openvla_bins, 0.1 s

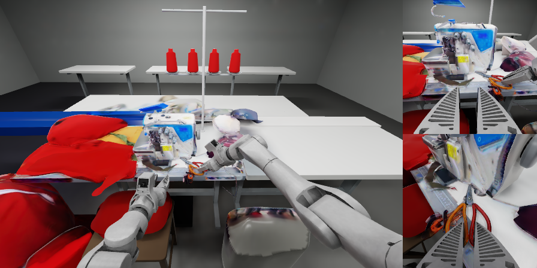R -3 182 879, -54 40 74, 61 -43 67, 22. L -173 189 705, 3 -19 98, 100 3 -3, 39. Base. Camera 651, 1 -84 -54

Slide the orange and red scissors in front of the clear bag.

127 126 127 129 127 128 26 128 128 128 128 128 128 82 128 128 128
